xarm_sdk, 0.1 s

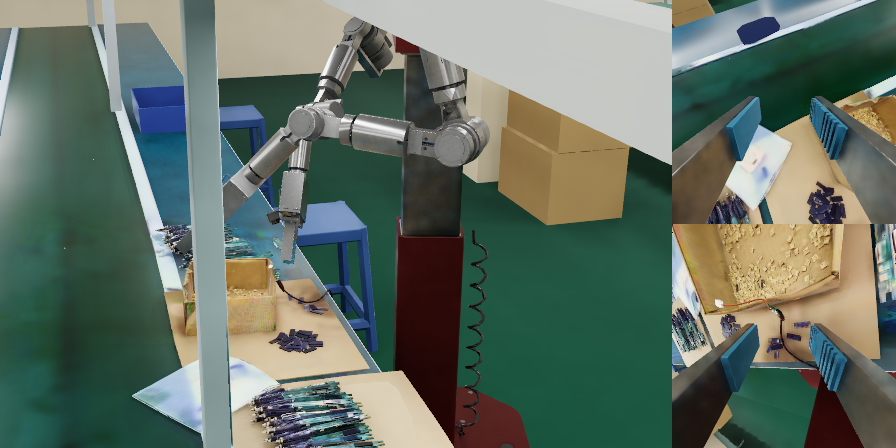R 279 79 93, 10 47 -87, -2 -88 -48, 46. L 429 361 235, 68 -7 -73, -15 -99 -5, 45. Base. Camera 131 1939 845, 2 -94 -34, -100 -3 0
right.set_servo_cartesian([279.2, 79.2, 93.1, -151.3, -4.4, -3.8])
right.set_gripper_position(523)
left.set_servo_cartesian([429.1, 360.8, 234.9, -176.3, -43.1, -10.9])
left.set_gripper_position(521)
base.move(0.0, 0.0, 0.0)

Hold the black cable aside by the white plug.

right.set_servo_cartesian([281.1, 83.9, 85.0, -151.4, -4.3, -4.0])
right.set_gripper_position(381)
left.set_servo_cartesian([418.8, 360.4, 228.4, -175.0, -41.6, -14.3])
left.set_gripper_position(378)
base.move(-0.2, 0.1, 0.0)
